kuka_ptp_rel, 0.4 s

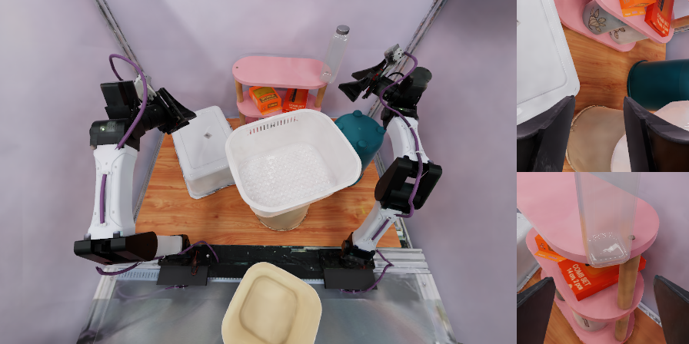R joints -15 111 103 21 -62 12, 539 -293 401, 67 73 9, 74 -67 -1, 85. L joints 6 78 98 -51 25 -34, 358 252 396, 82 -34 -46, 5 -76 65, 43. Camera -112 11 859, 51 2 -86, 2 -100 -2

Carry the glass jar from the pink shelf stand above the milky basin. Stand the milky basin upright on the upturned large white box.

L: PTP_REL {A1 -18.49, A2 7.35, A3 18.13, A4 -13.24, A5 -4.22, A6 6.41}
L: GRIP(43.5)
